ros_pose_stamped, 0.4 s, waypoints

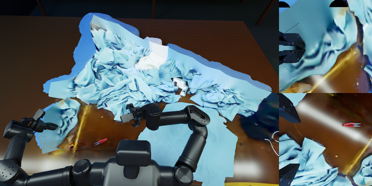R 404 49 155, 25 36 -90, 84 37 39, 108. L 344 617 64, 34 -25 -91, -58 -81 0, 10. Camera -99 -34 1185, 57 1 -82, 3 -100 1
right_pose: {position: {x: 0.4037, y: 0.0492, z: 0.1545}, orientation: {x: 0.512, y: 0.828, z: 0.227, w: 0.013}}
right_gripper: {position: 0.1078}
left_pose: {position: {x: 0.3440, y: 0.6166, z: 0.0642}, orientation: {x: 0.930, y: -0.298, z: 0.204, w: 0.067}}
left_gripper: {position: 0.0098}

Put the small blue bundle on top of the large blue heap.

right_pose: {position: {x: 0.4038, y: 0.0494, z: 0.1540}, orientation: {x: 0.511, y: 0.829, z: 0.228, w: 0.014}}
left_pose: {position: {x: 0.3901, y: 0.5887, z: 0.2414}, orientation: {x: 0.911, y: -0.282, z: 0.297, w: 0.042}}
left_gripper: {position: 0.0000}
